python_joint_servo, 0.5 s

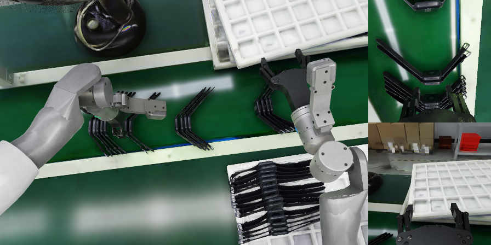R joints 0 9 1 -102 8 27 6, 573 -242 219, 97 11 -23, 12 -99 1, 72. L joints -85 21 116 -60 -27 30 -60, 509 163 71, 0 -1 -100, -100 7 0, 49. Camera 295 -39 863, 24 5 -97, -11 -99 -8
right.servo_j([0.004, 0.160, 0.013, -1.786, 0.133, 0.471, 0.102])
right.gripper.move(0.072)
left.servo_j([-1.483, 0.363, 2.025, -1.044, -0.477, 0.530, -1.044])
left.gripper.move(0.049)

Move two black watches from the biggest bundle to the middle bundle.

left.servo_j([-1.464, 0.354, 2.028, -1.021, -0.473, 0.517, -1.035])
